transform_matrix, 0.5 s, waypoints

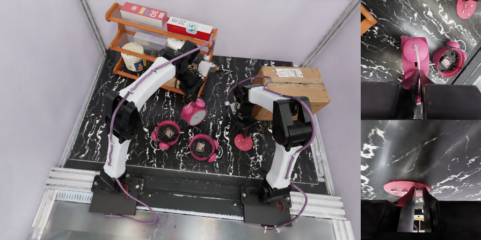R 276 -247 15, -19 -11 -98, 50 -86 0, 9. L 348 10 183, 5 -54 -84, -77 -55 31, 3. Camera -114 46 882, 45 2 -89, 7 -100 1
right matrix: 0.843 0.503 -0.190 0.276 0.491 -0.864 -0.109 -0.247 -0.219 -0.002 -0.976 0.015; gripper: 0.009
left matrix: 0.630 -0.775 0.047 0.348 -0.636 -0.550 -0.542 0.010 0.445 0.312 -0.839 0.183; gripper: 0.003

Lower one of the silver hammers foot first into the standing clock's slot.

right gripper: 0.002
left matrix: 0.650 -0.757 0.067 0.353 -0.616 -0.576 -0.536 -0.001 0.445 0.307 -0.841 0.167; gripper: 0.000
